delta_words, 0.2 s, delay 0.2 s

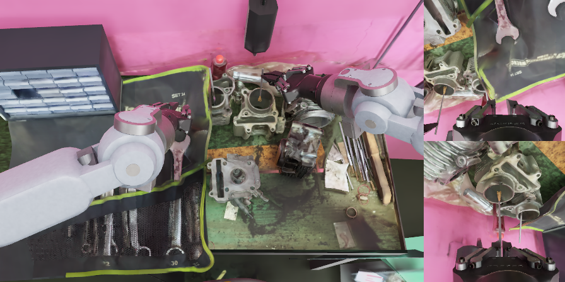R 122 723 470, -57 58 58, -71 0 -70, 4. L -65 716 388, 18 72 67, -97 0 26, 19. Camera 918, 0 92 39, 100 0 0

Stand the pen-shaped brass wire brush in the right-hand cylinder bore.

R right 1 down 62 away 1 tipnear 2 tipright 1 close 4 L right 0 open 1
